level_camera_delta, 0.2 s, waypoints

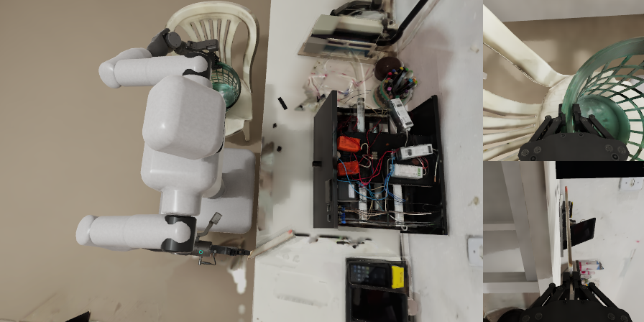R 25 1167 -89, 99 0 -11, 0 -100 0, 4. L -97 1262 732, 73 68 1, -6 8 -99, 10. Camera 1193, 0 98 22, 100 0 0

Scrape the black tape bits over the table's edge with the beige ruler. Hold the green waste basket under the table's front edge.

R509496516508494506496 L505500491500500500490
